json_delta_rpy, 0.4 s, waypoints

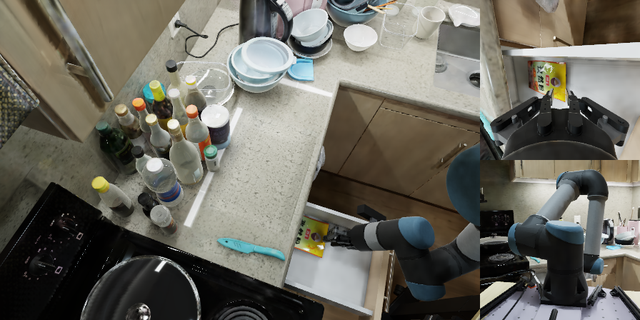R 487 68 -78, 41 29 -86, -73 -47 -51, 28. Camera 495 427 901, 36 -29 -88, -64 -76 -1

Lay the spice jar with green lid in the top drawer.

{"arm": {"position": {"x": 12.0, "y": 17.1, "z": 110.5}, "rotation": {"roll": -16.9, "pitch": -6.4, "yaw": 18.6}}}
